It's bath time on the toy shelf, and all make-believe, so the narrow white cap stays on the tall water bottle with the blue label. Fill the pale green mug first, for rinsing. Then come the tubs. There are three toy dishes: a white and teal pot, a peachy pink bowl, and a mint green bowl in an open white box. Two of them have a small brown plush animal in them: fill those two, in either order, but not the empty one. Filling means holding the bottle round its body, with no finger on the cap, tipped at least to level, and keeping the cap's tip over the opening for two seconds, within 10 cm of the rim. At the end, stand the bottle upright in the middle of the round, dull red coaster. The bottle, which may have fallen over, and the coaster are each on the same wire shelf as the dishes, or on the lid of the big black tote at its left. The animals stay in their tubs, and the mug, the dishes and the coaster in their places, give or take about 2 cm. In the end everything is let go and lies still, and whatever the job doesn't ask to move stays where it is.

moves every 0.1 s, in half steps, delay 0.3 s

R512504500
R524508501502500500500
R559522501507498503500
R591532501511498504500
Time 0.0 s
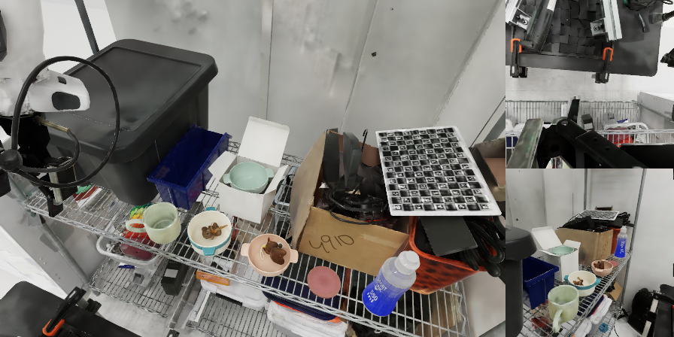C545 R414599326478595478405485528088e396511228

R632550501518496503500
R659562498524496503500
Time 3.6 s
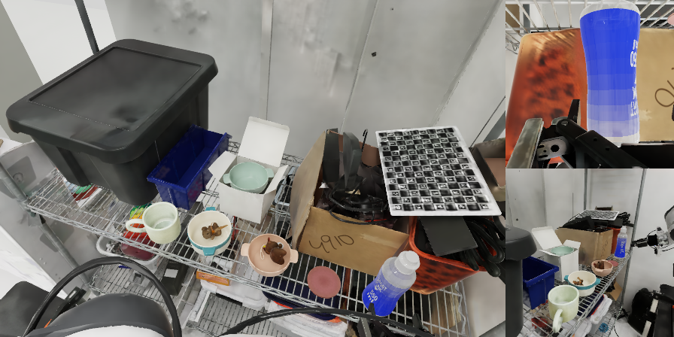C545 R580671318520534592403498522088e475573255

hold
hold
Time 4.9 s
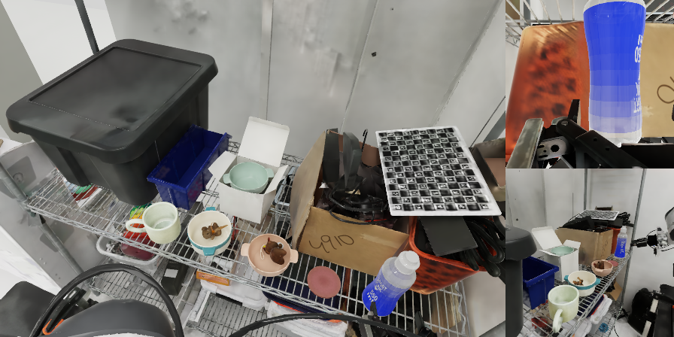C545 R581670319521530593402499522088e475575254

R528538579495502505500
R528532564495504505500
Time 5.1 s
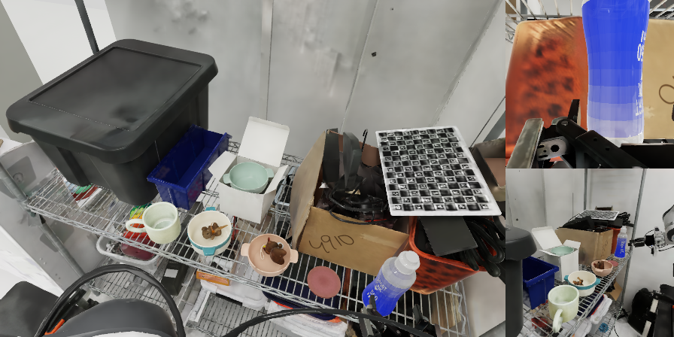C545 R581671324520529593402500521088e475577256

R526524544495504503500
R523518529497504504500
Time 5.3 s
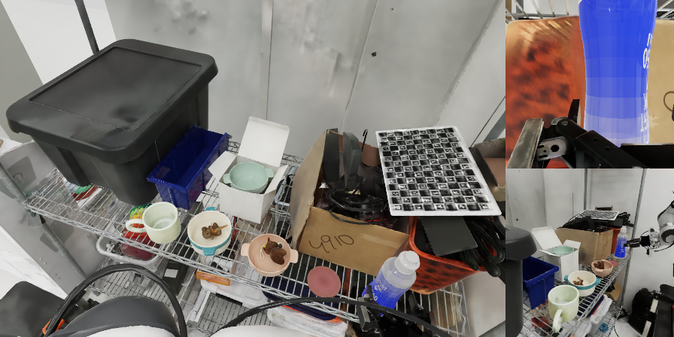C545 R582673331520529594402501520088e475582258

R519514516497504504500
R515510509497504506500
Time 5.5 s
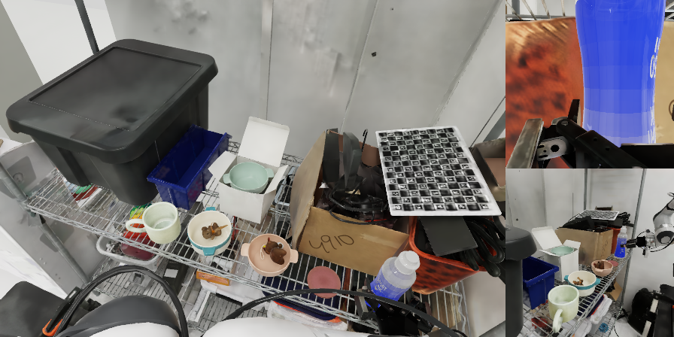C545 R583675336519530593402501520088e475586260

R511508504497506506500
R509508504495506505500
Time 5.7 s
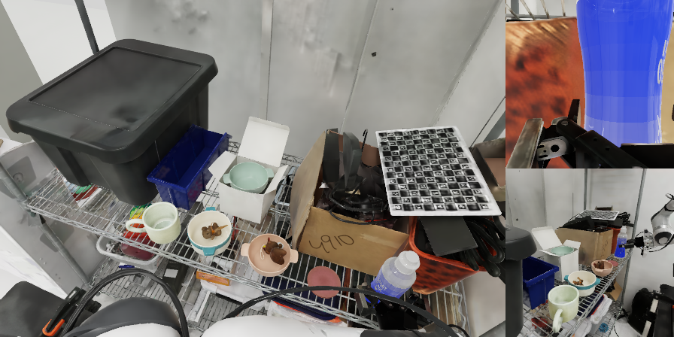C545 R584676338519530594402501520088e475588260

R510506502495506505489
R507506503495504505489
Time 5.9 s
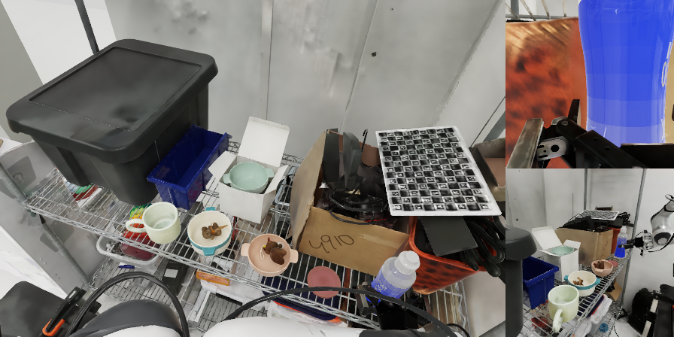C545 R584676338519529594402501520088e475590260

R505506505497502504491
R501506504
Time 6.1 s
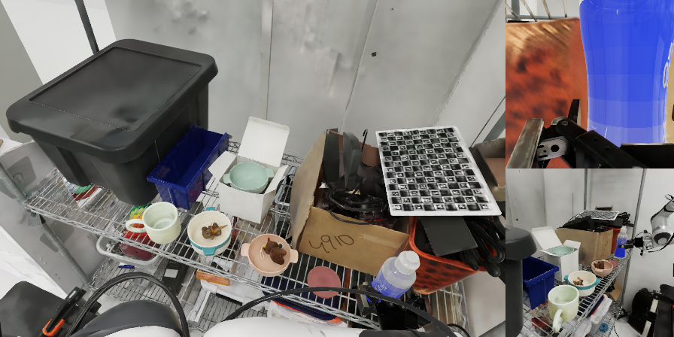C545 R585676338520530593402501520088e475590260

R500506502
R500504500
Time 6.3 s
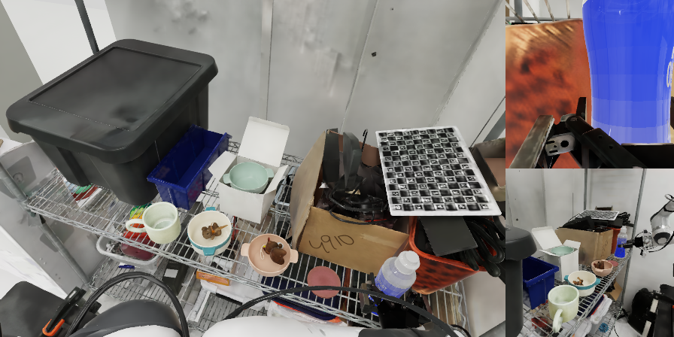C545 R585676338521530593402500522077e475590261

hold
hold
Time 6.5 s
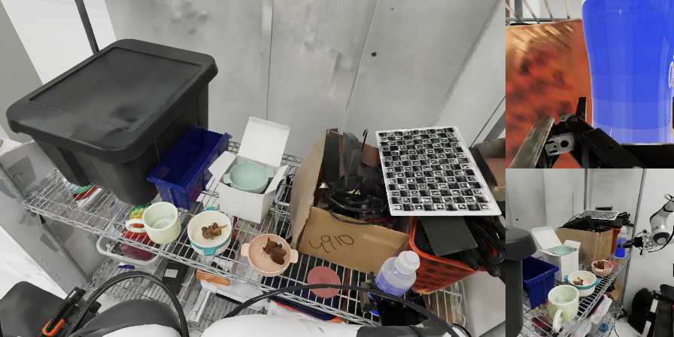C545 R586677339521531593402499522077e475590261

hold
hold
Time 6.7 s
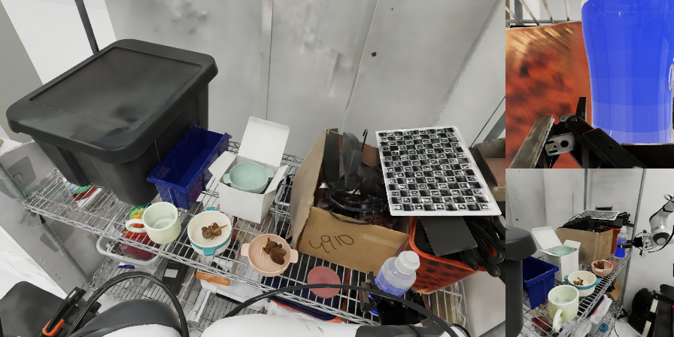C545 R586677339521531593402499522077e475591261

R498502498498500500460
R496502499498500502460
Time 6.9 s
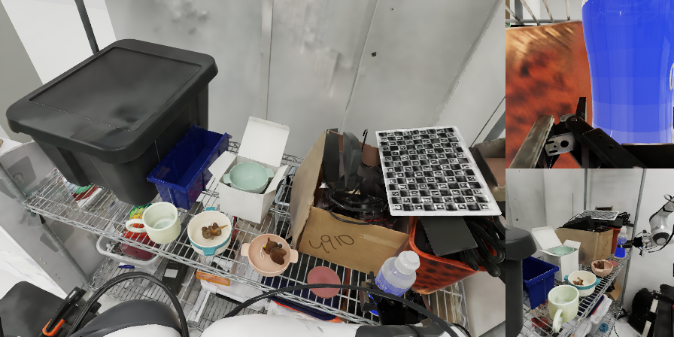C545 R586677339521531593402499522077e475591261

R496502499498500502460
R496502499498500502460
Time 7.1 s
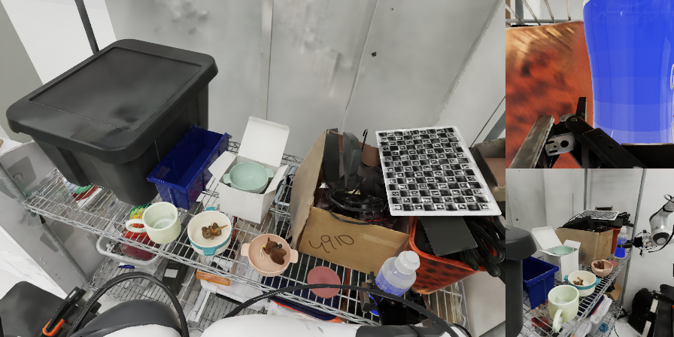C545 R586677339521531593402499522076e475591261

R496502499500500500460
R496502499500500500460
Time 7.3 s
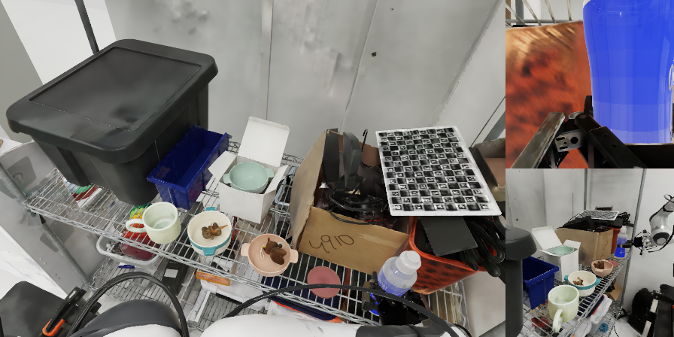C545 R586677339521531593402499522064e475591261

R496502499500500500460
R496502499
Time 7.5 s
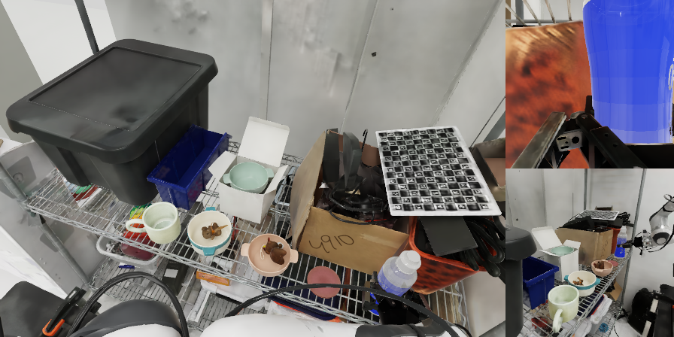C545 R586677339521531593402499522063e475591261

R496502499
hold
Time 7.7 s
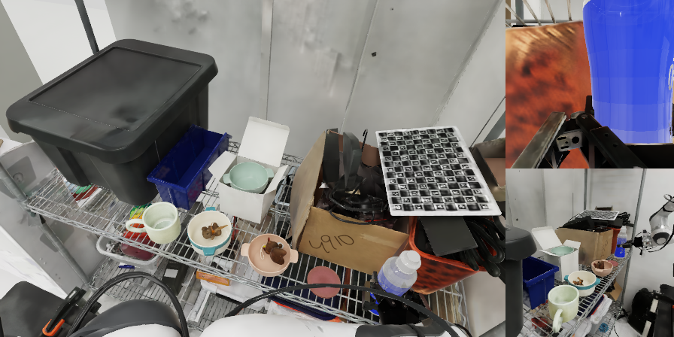C545 R586677339521531593402499522063e475591261

R496502499
hold
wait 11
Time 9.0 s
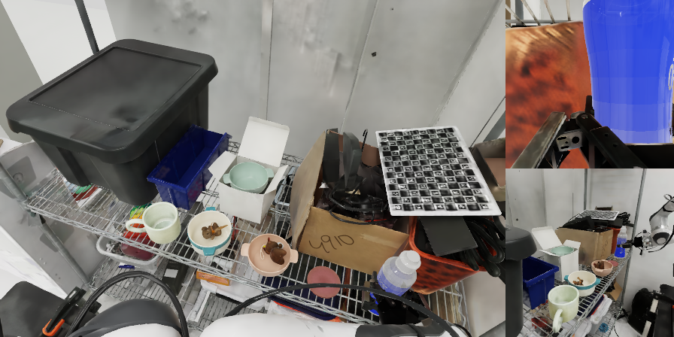C545 R586677339521531593402499522063e475591261

hold
hold
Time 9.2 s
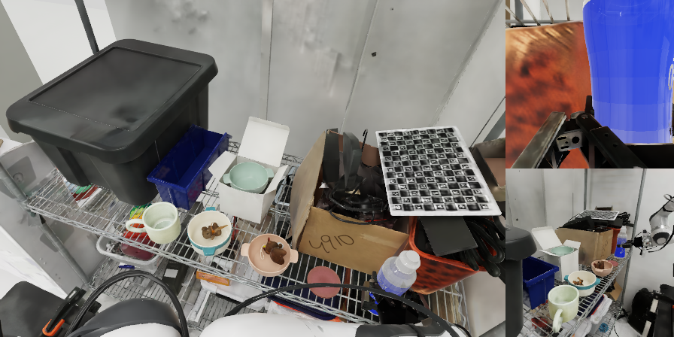C545 R586677339521531593402499522063e475590261

R500498498498500502490
R501496496495498503490
R489490492486496508490
R476484485479492512490
R449478480468488516490
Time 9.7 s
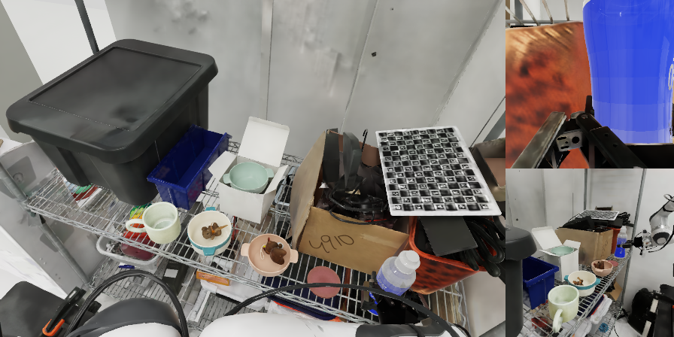C545 R585677339521531593402499522063e475590261

R427470478462486517490
R394464482454482516490
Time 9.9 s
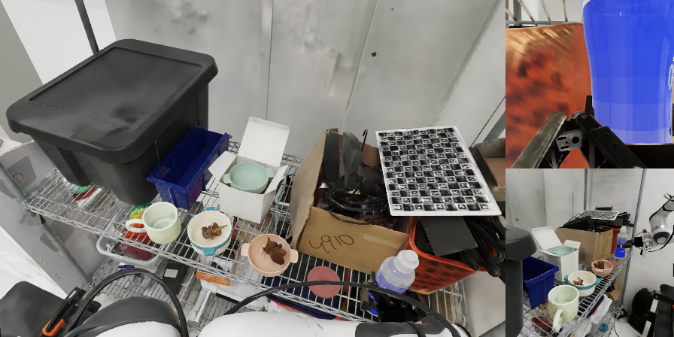C545 R584677338519534592402499521063e475589261

R370456485451480513490
R352452494449478509490
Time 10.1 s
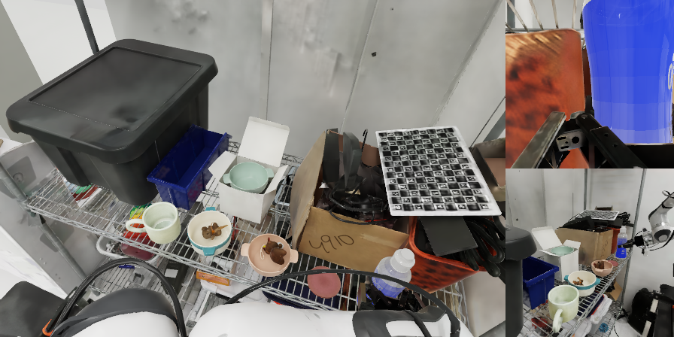C545 R581677337514541590401497517063e474584263

R343446502450478505490
R339446510451478499490
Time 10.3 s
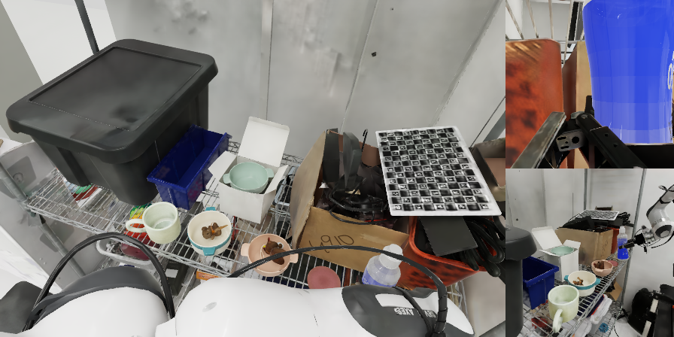C545 R573677336507552585401496511063e471576266

R340446514452478497490
R346448519452476493490
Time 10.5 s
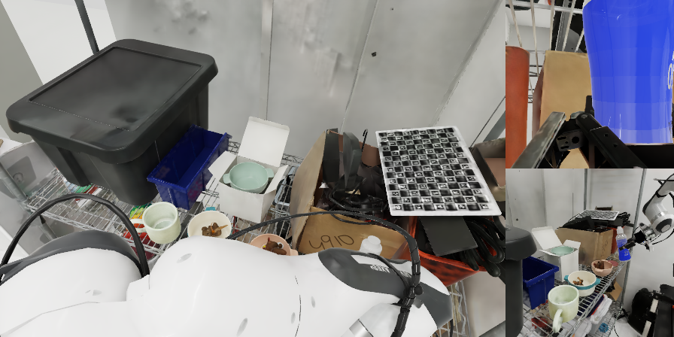C545 R561676336500563578400495504063e466566270

R351450524453476491490
R360452530454476487490
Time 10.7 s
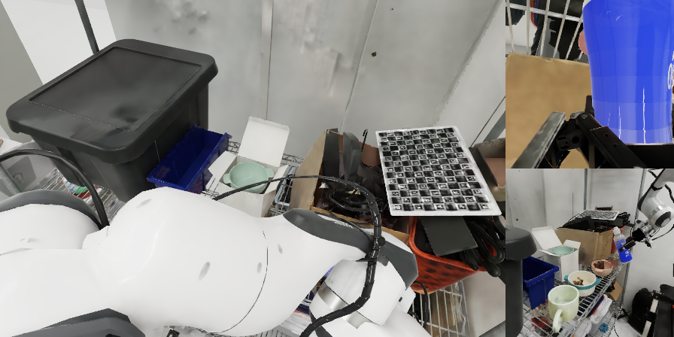C545 R549675338494573568400495497063e459557275

R367452534454478485490
R373454537454478483490
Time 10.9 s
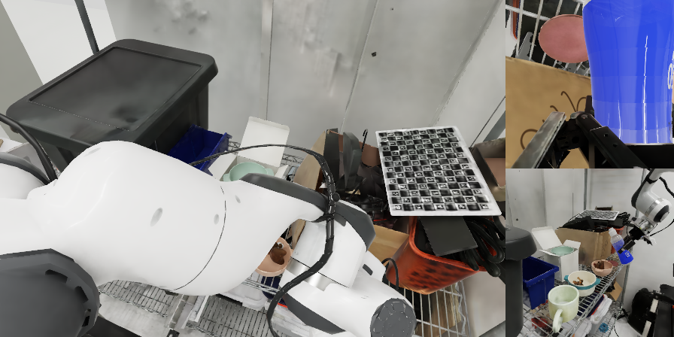C545 R535673340490581557401496488063e450549279

R378454540453478479490
R384456541454478477490
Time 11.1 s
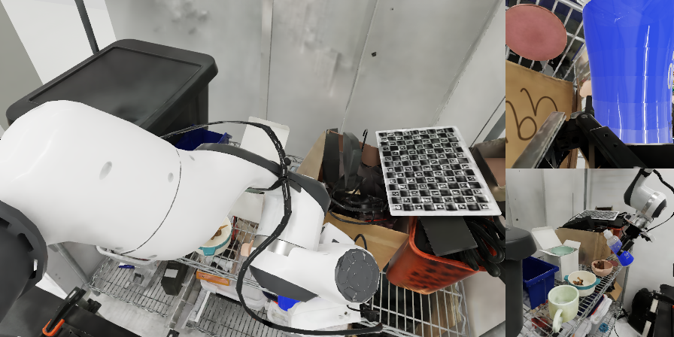C545 R525672342488587548402496482063e444544281

R390456544454478475490
R396458543453480471490
